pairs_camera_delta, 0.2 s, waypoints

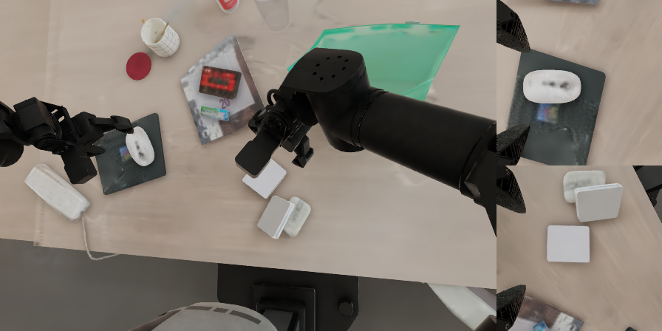R 64 -38 742, -4 25 97, -78 -61 12, 92. L -347 -65 866, 26 9 96, -85 50 18, 92. Camera 851, -26 -8 -96

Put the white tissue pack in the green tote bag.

R: position x=-13 y=+46 z=+64 rotation rx=-3.7 ry=+0.6 rz=+1.8 grip=-1 | L: position x=+0 y=+0 z=+0
